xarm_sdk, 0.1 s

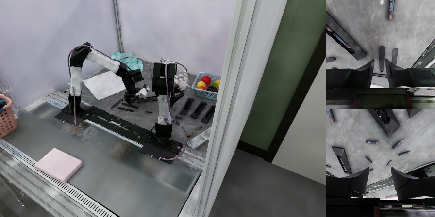R 241 -220 92, 13 -11 -99, -67 -74 -1, 69. L 212 21 26, 5 -28 -96, -100 -7 -3, 39. Camera -712 -644 902, 70 33 -64, 43 -90 0
right.set_servo_cartesian([240.6, -219.9, 91.5, -179.6, -9.9, -42.4])
right.set_gripper_position(662)
left.set_servo_cartesian([212.3, 21.3, 26.3, -178.4, -16.6, -86.2])
left.set_gripper_position(369)

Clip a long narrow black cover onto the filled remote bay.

right.set_gripper_position(671)
left.set_servo_cartesian([205.5, 28.8, 12.2, -179.7, -14.8, -85.4])
left.set_gripper_position(367)
